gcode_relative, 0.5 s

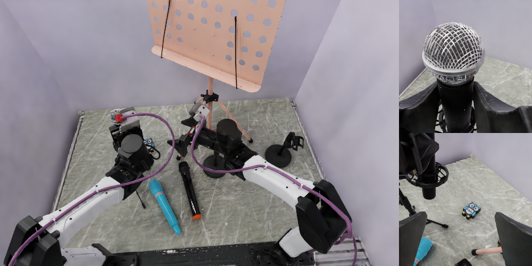R 362 34 298, 51 86 0, 86 -51 0, 87. L 387 224 307, 87 49 1, 49 -86 -11, 38. Camera -84 -25 924, 57 -2 -82, -6 -100 -2

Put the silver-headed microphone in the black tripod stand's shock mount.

T2 G91 G1 X-0.5 Y-0.9 Z0.4 A0.0 B0.0 C-0.1 S0.0
